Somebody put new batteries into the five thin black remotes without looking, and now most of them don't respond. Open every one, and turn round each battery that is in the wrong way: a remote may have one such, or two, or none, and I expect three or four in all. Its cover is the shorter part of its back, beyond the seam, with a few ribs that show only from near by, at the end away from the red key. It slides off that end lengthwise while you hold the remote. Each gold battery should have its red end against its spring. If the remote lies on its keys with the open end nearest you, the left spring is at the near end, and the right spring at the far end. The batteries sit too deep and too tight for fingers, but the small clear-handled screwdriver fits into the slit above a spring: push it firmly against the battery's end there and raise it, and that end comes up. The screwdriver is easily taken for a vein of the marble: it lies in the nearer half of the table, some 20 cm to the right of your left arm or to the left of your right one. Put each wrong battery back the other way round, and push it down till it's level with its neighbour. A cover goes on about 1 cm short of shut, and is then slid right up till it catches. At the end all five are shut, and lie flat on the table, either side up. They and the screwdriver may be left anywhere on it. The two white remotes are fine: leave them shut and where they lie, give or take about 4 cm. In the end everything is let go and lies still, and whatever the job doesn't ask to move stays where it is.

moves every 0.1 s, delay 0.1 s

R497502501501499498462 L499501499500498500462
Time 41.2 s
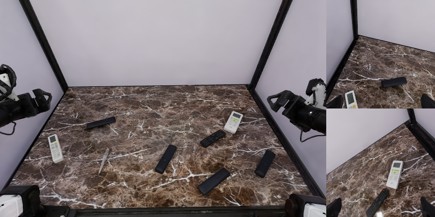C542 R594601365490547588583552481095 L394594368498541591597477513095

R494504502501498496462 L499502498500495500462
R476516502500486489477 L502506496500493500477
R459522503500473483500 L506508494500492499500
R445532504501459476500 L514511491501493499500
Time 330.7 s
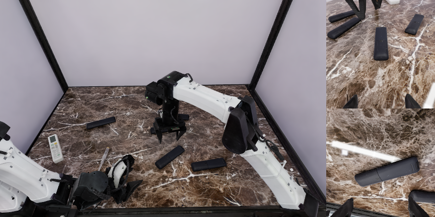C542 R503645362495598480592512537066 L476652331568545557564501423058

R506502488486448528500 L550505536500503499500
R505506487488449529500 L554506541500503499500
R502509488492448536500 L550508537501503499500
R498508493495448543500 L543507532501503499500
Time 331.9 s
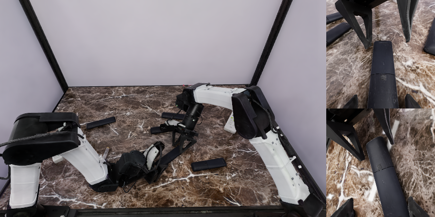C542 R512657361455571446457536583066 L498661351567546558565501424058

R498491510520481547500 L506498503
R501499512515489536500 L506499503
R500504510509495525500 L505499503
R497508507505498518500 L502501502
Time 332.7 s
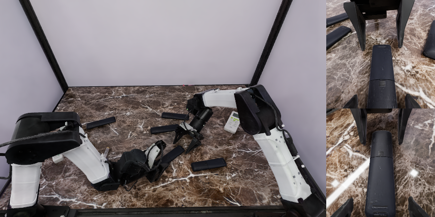C542 R515663364441562448435503576066 L500661352568545558564501423058

R495499498497502508500
R496499498497502507500
R496499498497501506500
R496499498497501506500
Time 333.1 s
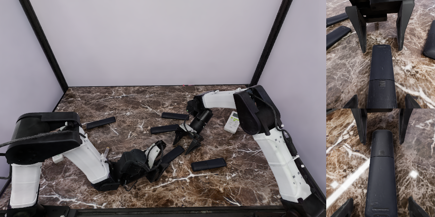C542 R514663364440561448435502576066 L500661352568545558564501423058

R497499498497502506500
R497499499498502505500
R498499500498501503500
R499499501
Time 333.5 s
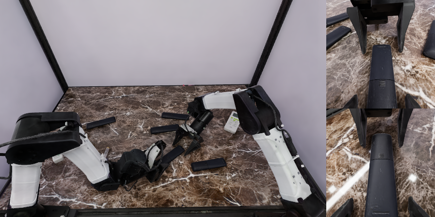C542 R514663364437556447437501577066 L500661352568545558564501423058

hold
hold
hold
hold
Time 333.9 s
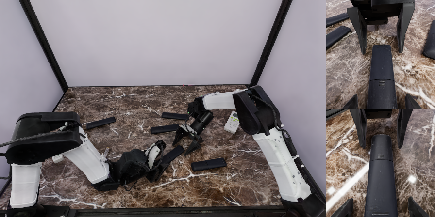C542 R514663364436556447436501577066 L500661352568545558564501423058

hold
hold
hold
hold
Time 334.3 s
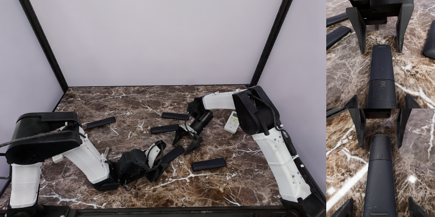C542 R513663364436556447436501577066 L500661352568545558564501423058

hold
hold
hold
R501500499501500499460 L500500499499500500460
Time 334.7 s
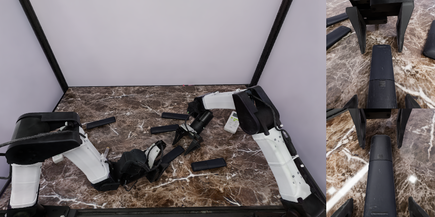C542 R514663364436556447436501577066 L500661352568545558564501423058

R501500499501500500460 L500501499499500500460
R501500499501500500460 L500501500499500500460
R500500499501500500463 L500501500500500500465
R500500499501500500463 L500501500500500500465
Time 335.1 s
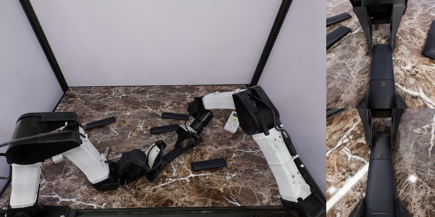C542 R514663364437556447436501577037 L500661352568545558564501423035

R500500499501500500463 L500500500500500500465
L494499493498500502490
L488498487496499505490
L482497482495499507490
L475497478494499509490
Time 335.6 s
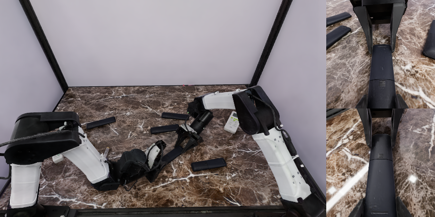C542 R513663363436555446436501577037 L499660351568547557564501423035

R502500502 L471498475494499511490
R505501507503501498490 L468500474494499512490
R510503511504501497490 L466502473493499513490
R514506514505502495490 L464505471493499514490
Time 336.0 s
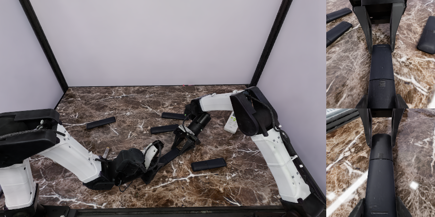C542 R509660359434549443435502576037 L495656347565552555565500424035

R518510517507502494490 L461509469493499516490
R521513520508502493490 L458513467493500517490
R513506514504502496490 L462509474494499515490
R502500503 L465508483495497513490
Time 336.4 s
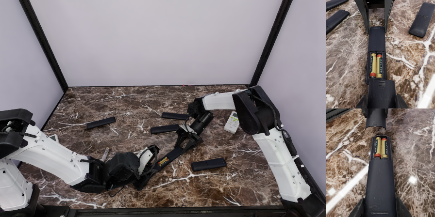C542 R515663364435556448438501578037 L488655338561561551563502422035

R497499497 L468509486496497512490
R497499498 L473510490497498510490
R497499498 L475509491498498509490
R497499498 L477508491499498508490
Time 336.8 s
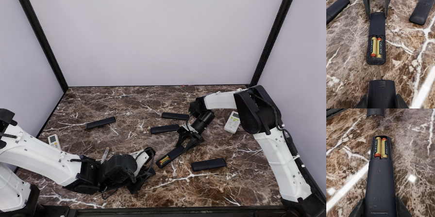C542 R515663364435556448438501578037 L484656336556567549564503423035

R497499498 L478505490499499508490
R497498498 L478504490499499507490
R497499499 L478504492499498507490
R498499499 L479504493499498507490
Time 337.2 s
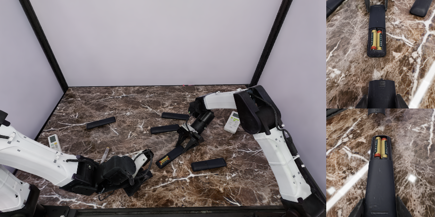C542 R514663364436556448437501578037 L481655333554569548564504423035

L481506494500498506490
L483505496500499505490
L485504497501499504490
L486504497501499504490
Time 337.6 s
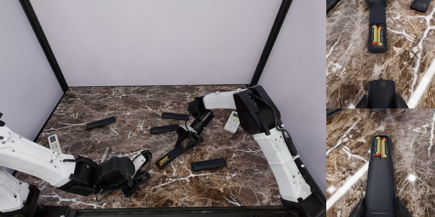C542 R514663364437557447436500577037 L480656333552571547564504423035

L487504498501499504490
L487504498501499504490
L489503498501499503490
L492502499
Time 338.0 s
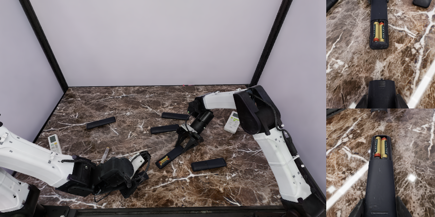C542 R514663364437557447436500577037 L478656332550572548564506423035

L496501500
hold
hold
hold
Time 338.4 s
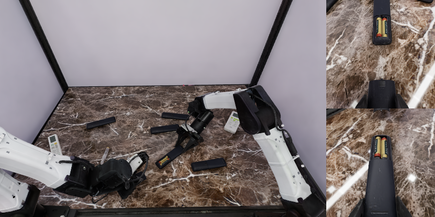C542 R514663364437557447436501577037 L476657332549572548564507424035

hold
L501494501501500500506
L502488501
L509478504504500493500
L518468507506501487500
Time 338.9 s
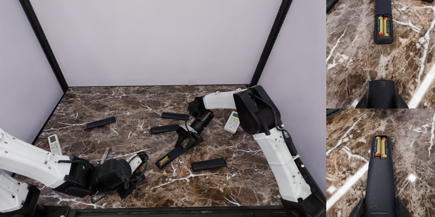C542 R514663364437557447436501577037 L475656332549572549565508424035

L526465511509501480500
L530465514511502476500
L529474517512502477500
L527480518513502478500
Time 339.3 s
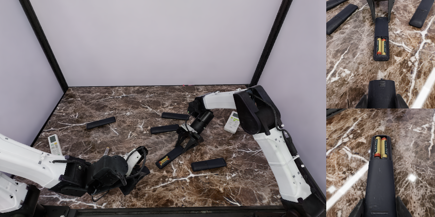C542 R514663364437557447436501577037 L481648334561559553565501424035

L527491522512502483500
L525499524510501486500
L526501525508502490500
L528503523506503492500
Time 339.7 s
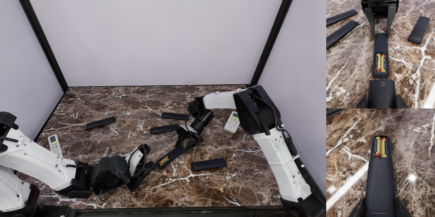C542 R514663364437557447436501577037 L486651340565549558566501425035

L535501526505503492500
L544498531505502490500
L539500526504502492500
L528506518503502495500
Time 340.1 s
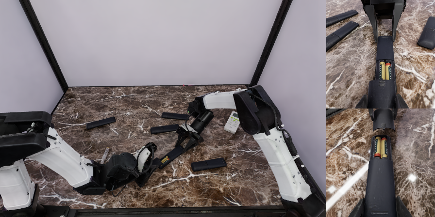C542 R514663364437557447436501577037 L493656348565547560567501426035

L517503508502503496500
L513498505502503496500
L513492505502503495500
L512491506502503495500
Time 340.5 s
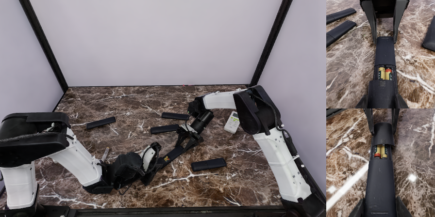C542 R514663364437557447436501577037 L495659348565547559567502425035

L512492505502503496500
L511492506502503496500
L510494504502502497500
L507496502501502498500
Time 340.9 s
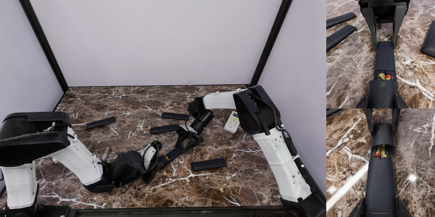C542 R514663364437557447436501577037 L496657350567544559566501425035

L503499500
hold
hold
hold
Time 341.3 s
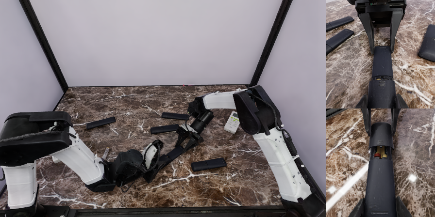C542 R514663364437557447436501577037 L498657350568543559565500424035

hold
L500504501500500500490
L500507501
L501509501
L501509501
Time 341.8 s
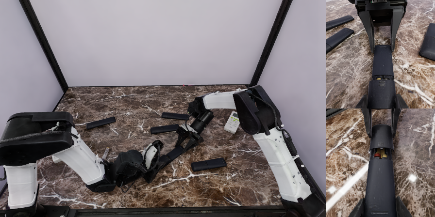C542 R514663364437557447436501577037 L497659350568544558565501424035

L502507501
L503506501
L502504501
L500504500
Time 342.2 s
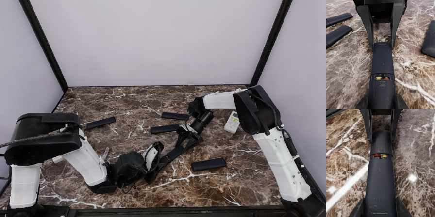C542 R514663364437557447436501577037 L498660350569542559565500424035

L499504499
L498505499
L498505499
L498505499
L498505499
L498505499
L498504499
L498504499
L498504499
L498504499
L498504499
L498504499
L498504499
L498504499
L498504499
L498504499
L498504499
L498504499
L498504499
L498504499
L498504499
L498504499
L498503499
L497507499499500503490
L496511499498501505490
L495515498498501506490
L494516498498501507490
L497513501498501506490
L499511504498501505490
L501510507498501504490
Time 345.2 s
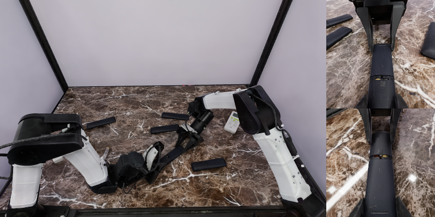C542 R514663364437557447436501577037 L499660351569542559565501424035

L501509507498501503490
L502508509499501502490
R498500498 L503507510
R498500498 L504505512499501501490
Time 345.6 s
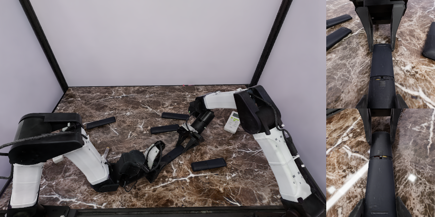C542 R515663365436557448437501578037 L500661352569543558564501423035

R497500497 L504504513
R496500496 L505503514500501500490
R495499495 L506501516
R495499494 L507499517501500499490
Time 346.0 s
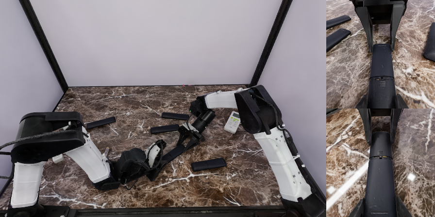C542 R516664366436557449438501579037 L500661353570543557563501422035

R494499493 L507498517
R492499491 L508496518501499498490
R491499490 L509495520501499497490
R491499489499497501490 L510493522502499497490
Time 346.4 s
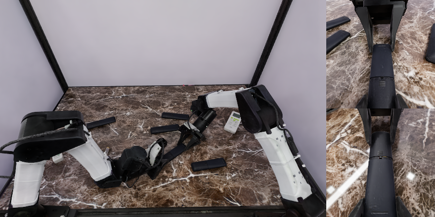C542 R517664367435557450439500579037 L502661355571543556562501422035

R490499488499497501490 L510492521502499496490
R490499487499497501490 L508491521502498496490
R489499486499496501490 L509489523503498495490
R489500486499496501490 L511487526503498495490
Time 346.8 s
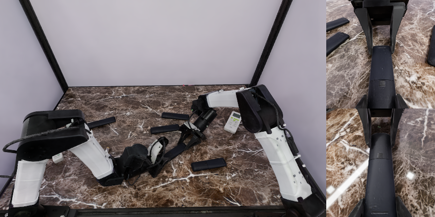C542 R517664368435558451440500580037 L503661356571543556561500421035

R488499485499496501490 L511486526504497495490
R487499484499495501490 L512484527504497494490
R486499482499495501490 L513483528504497493490
R485500481498495501490 L514481529505497493490
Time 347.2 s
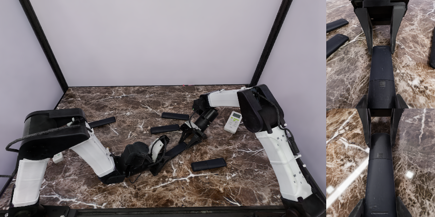C542 R518664369434558452441500581037 L504661358572543555560500420035

R484499480498495501490 L500500500500500500490
R483499478498494501490 L500500500
R482499478498494501490
R482499478498494501490
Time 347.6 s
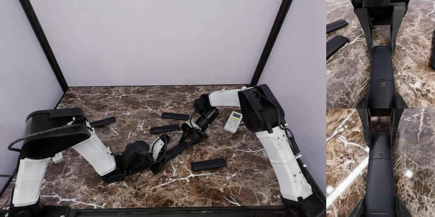C542 R519664370434558452441500581037 L504661358572543554560500420035

R482499478498494501490 L497499496
R482499478498494501490 L494499493500498500490
R482499478498494501490 L493499490
R483499478498494501490 L491499493500497501490
R485499479498494501490 L492499492500497501490
R488499482497495501490 L492498492500497501490
R489499483497496501490 L492498491500497501490
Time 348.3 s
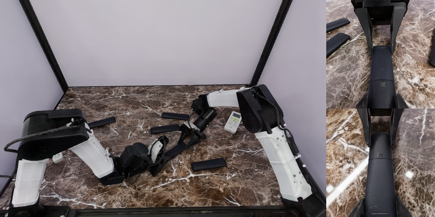C542 R517664368435559451439499580037 L503661357571543556562501422035

R490499484497496501490 L492498490499497501490
R492499486497497501490 L493498492
R494499488497498501490 L494498494
R495499489497498501490 L495498496
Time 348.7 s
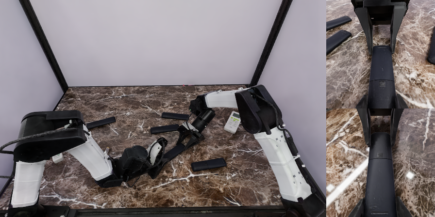C542 R515664367436559450438499578037 L501661355569543558564501423035

R496499490497499501490 L496498497
R497499491497499501490 L497498497
R497499491497499501490 L497498497
R497499491497499501490 L497498497
R497499491497499501490 L497498497
R497499491497499501490 L497498498
R497499491497499501490 L497494498500499500523
R497499491497499501490 L497489498500499500523
